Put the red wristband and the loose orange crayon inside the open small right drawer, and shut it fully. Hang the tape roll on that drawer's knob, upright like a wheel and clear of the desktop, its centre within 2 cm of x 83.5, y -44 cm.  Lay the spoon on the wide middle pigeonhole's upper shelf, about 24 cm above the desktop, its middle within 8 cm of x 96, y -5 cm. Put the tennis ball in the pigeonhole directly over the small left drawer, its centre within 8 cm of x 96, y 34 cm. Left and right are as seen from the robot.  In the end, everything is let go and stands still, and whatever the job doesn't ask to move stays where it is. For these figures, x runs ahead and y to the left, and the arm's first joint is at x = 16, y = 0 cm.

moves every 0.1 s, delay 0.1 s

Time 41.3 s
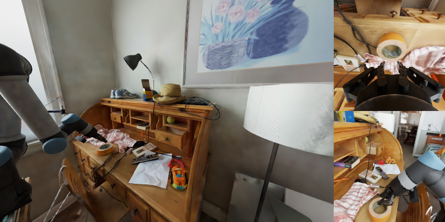C512 R371603429528580552411501546037

R580470463496497503500
R582474464496497502500
R584477464496496502500
R585482465497495502500
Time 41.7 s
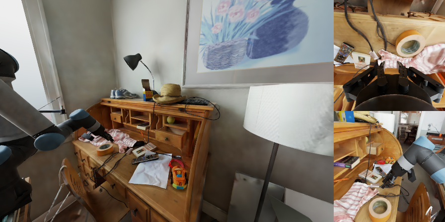C512 R392596419524583549410500544037

R586487465497494502500
R587493466498493502500
R588497467498492502500
R589501468498491502500
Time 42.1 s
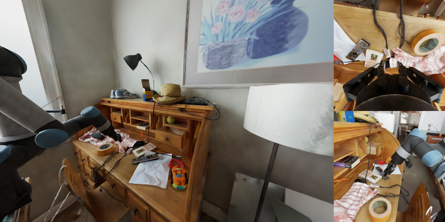C512 R410593412521585548409500541037

R589504468498491501500
R589506468498490501500
R589507468499490501500
R589508468499490502500
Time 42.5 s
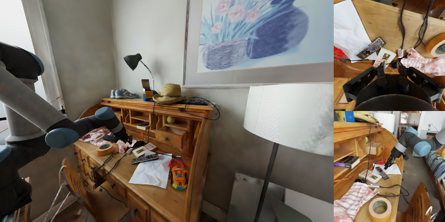C512 R434593404516586548406499533037

R589508468499490502500
R589508468498490502500
R589508468498490502500
R588508468498491502500
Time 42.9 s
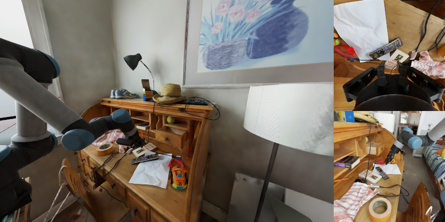C512 R455595397511587548403498525037

R588508469498491502500
R588510469499490502500
R589512470499490502500
R588519475499489502500
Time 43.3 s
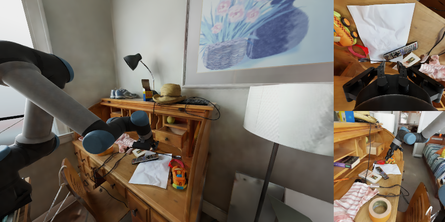C512 R474596391507588548402497518037

R587526479498488502500
R584535485498487502500
R582543490498487502500
R561536494499490502500
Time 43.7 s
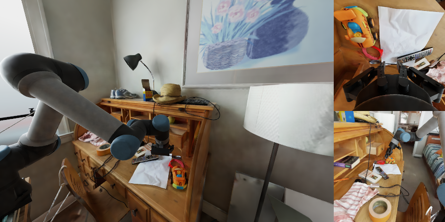C512 R497601385500588547400496508037

R541527497499493502500
R523517498499496501500
R511510499
R505506499
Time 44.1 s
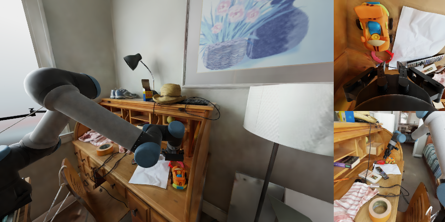C512 R509608384496589546400495501037

R502504500
R501502500
hold
hold
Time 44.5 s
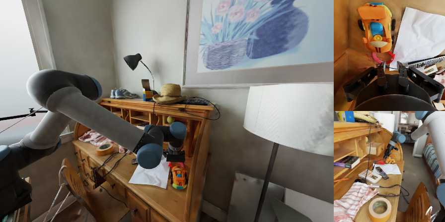C512 R510609384496589546400495500037

hold
hold
hold
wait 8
R497508504499499501490
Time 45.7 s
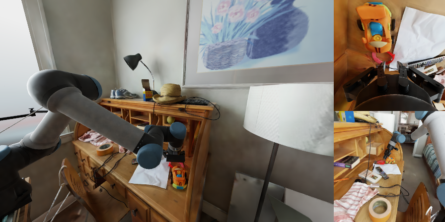C512 R510609384495589545400495500037

R493518509497498502490
R491527513496498503490
R489534515495498504490
R491535516496498503500
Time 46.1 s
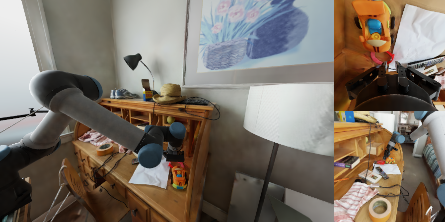C512 R509612386494590544400494499028

R494534516497499503500
R496531515
R498529515
R500522511
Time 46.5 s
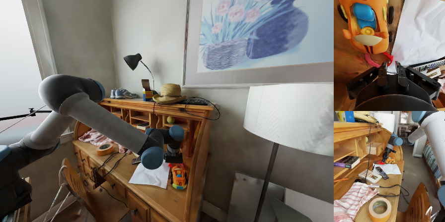C512 R507618389492591542400492499027

R501516507
R501511504
R501507502
R501506500
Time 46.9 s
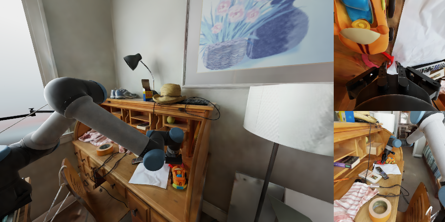C512 R507622392492591541400491499027

R501504500
R500503499
hold
hold
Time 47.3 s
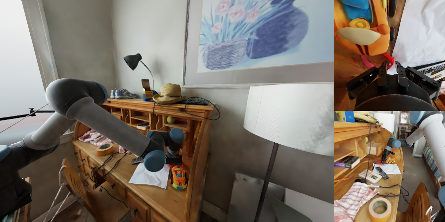C512 R507623392491591541400491499027

hold
hold
R500499499500500500472
R500499499500500500472
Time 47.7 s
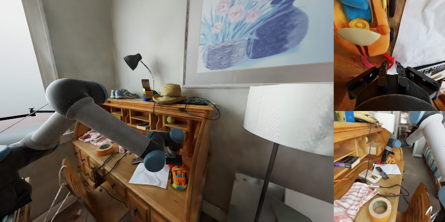C512 R507623392491591541400491499027

R500499499500500500472
hold
R500499499500500500486
R500499499500500500493
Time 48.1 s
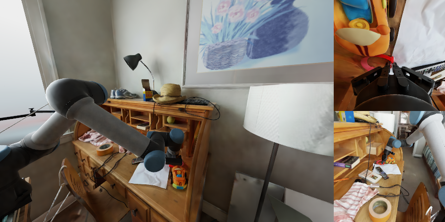C512 R507623392491591541400491498006

R500499499500500500493
R495495503502500498493
R490491507504500497493
R483481508508500495493
R477472507511500493493
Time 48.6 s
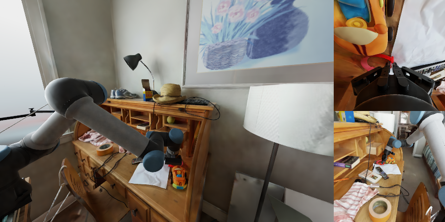C512 R506623393492590542400492498006

R468462494513503492493
R461454480513505492493
R457447467512508493493
R454441459511510495493
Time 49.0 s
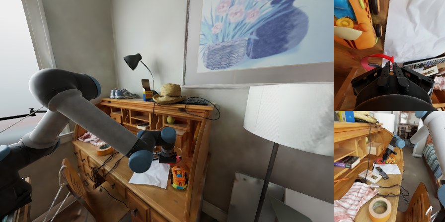C512 R499615392497586551400497499006

R461431461510513496493
R467423466510515497493
R478415475510517497493
R486409482510518497493
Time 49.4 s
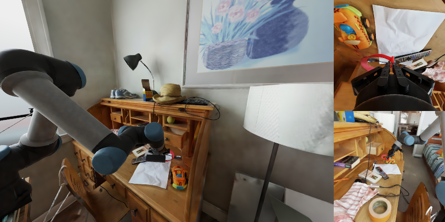C512 R490599382505581558400500509006

R496407494512519496493
R504405502514520496493
R514408515516521494493
R522411526518521493493
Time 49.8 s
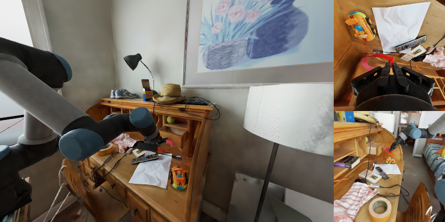C512 R488578380517575563403501524006

R532426541517519493493
R539440554515515493493
R545460566511510495493
R548476574507506497493
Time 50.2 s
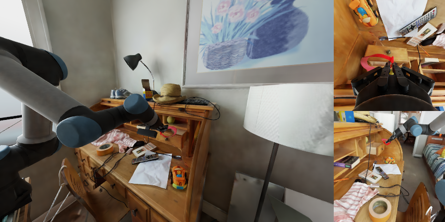C512 R495559388532565569408502540006

R538488560504503498493
R526495544
R515498527
R508500515
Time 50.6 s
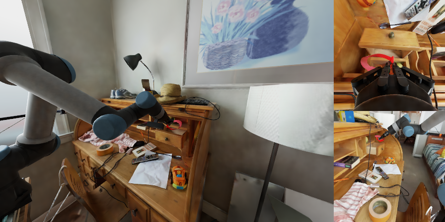C512 R504555402536561570410502544006

R504501508
R502501504
hold
hold
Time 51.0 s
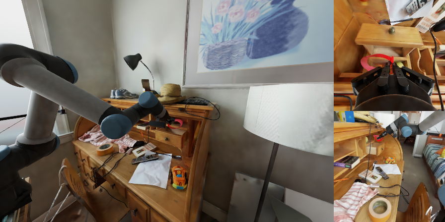C512 R506555405536561570410502544006

R499500498
R499500498
R499500498
R499500498
R499500498
R499499498
R499499499
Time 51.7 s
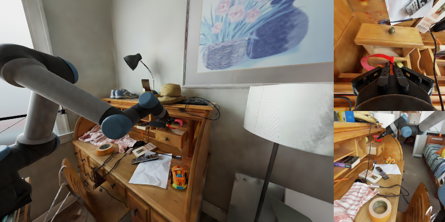C512 R506555405536561570410502544006

hold
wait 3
R501506502488498506493
R503513504477495513493
R504521507470493516493
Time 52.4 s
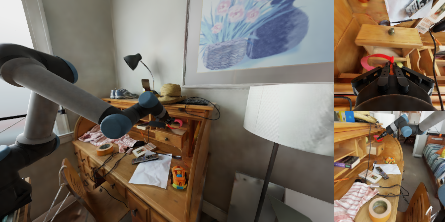C512 R506555405535563569410502544006

R504527509467492518493
R503532510469492517493
R503534511473492515493
R503533511481495511493
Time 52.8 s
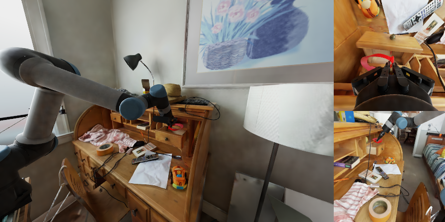C512 R507561406522583552408500539006

R503531511488497508493
R503529512494499505493
R504528512497500503493
R504527512
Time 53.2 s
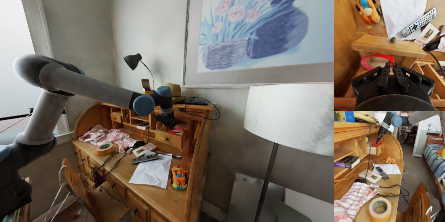C512 R508568408514590542407498536006

R504527512500501501493
R505527512501501501493
R505527512
R504528513502501501493
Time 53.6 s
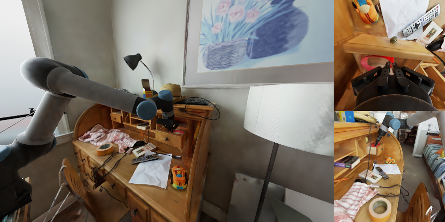C512 R509573410514590541407498537006

R504529513
R502523511
R501518509
R500513507
